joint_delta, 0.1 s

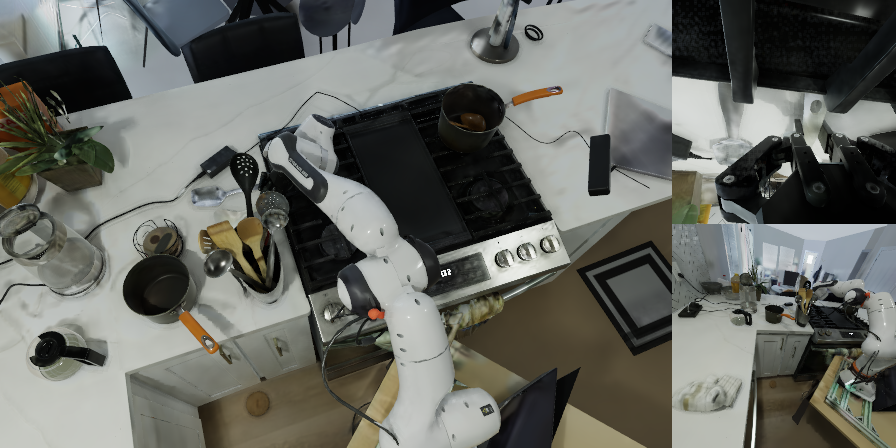R joints -40 49 9 -66 36 107 -109, 700 -294 23, 31 56 -77, -87 49 0, 19. Camera 138 176 1236, 25 -39 -89, -85 -53 0

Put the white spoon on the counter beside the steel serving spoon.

R499501500501501495500481
